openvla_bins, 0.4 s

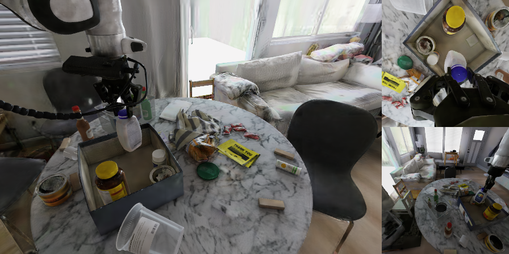R -202 -43 559, -1 83 56, -97 -14 19, 40. Camera 551, 0 -82 -57

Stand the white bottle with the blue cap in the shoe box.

137 167 134 128 128 128 3
